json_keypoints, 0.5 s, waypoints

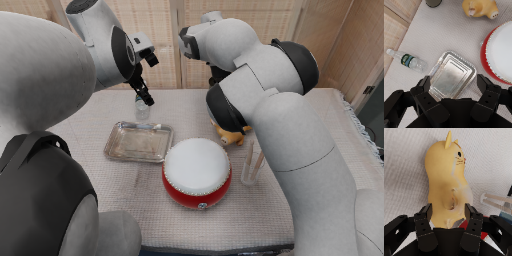R 590 -119 140, -47 -20 -86, -78 -35 51, 55. L 464 169 308, 29 -18 -94, -86 -49 -17, 80. Camera -113 24 804, 65 0 -76, -2 -100 -2
{"right": {"points": [646.3, -94.8, 243.2, 618.9, -105.9, 121.0, 560.2, -132.4, 159.7]}, "left": {"points": [430.0, 190.4, 421.0, 421.7, 144.8, 299.6, 507.2, 193.4, 316.5]}}

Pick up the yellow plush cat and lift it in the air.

{"right": {"points": [632.9, -100.1, 226.7, 606.7, -110.1, 104.1, 547.7, -137.5, 142.1]}, "left": {"points": [430.3, 190.5, 421.0, 421.6, 144.9, 299.7, 507.3, 193.3, 316.4]}}
